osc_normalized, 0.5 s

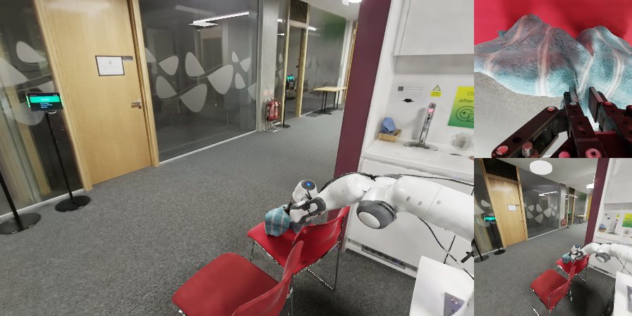R 784 -344 661, 40 -35 -85, 63 78 -2, 17. Camera 228 782 1498, 61 -70 -37, -76 -65 -1

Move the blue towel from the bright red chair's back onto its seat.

[-0.066, 0.087, -0.208, 0.138, 0.169, -0.006, 1.00]
